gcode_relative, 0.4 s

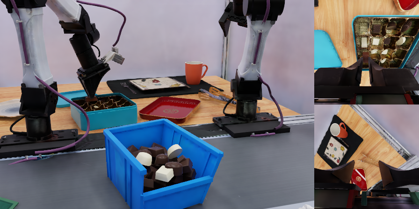R 266 -401 258, 56 -37 -74, -71 -67 -21, 84. L 227 150 76, 5 -36 -93, -98 -20 2, 19. Camera -860 203 354, 93 -24 -29, -25 -97 0

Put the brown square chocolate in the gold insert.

T2 G91 G1 X0.0 Y-0.2 Z0.1 A0.0 B0.0 C0.0 S8.4
